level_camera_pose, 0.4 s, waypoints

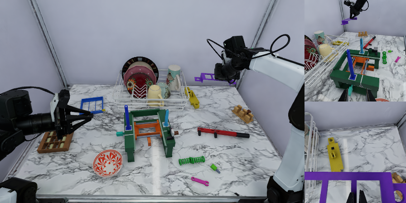R 334 415 686, 6 73 69, 99 1 -11, 6. L -212 393 387, 88 19 43, 42 7 -90, 24. Camera 652, 1 64 77, 100 -2 0
R584604422506573569599501489006 L447598347588519543542507410024

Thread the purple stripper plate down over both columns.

R552581394501575567600501497000
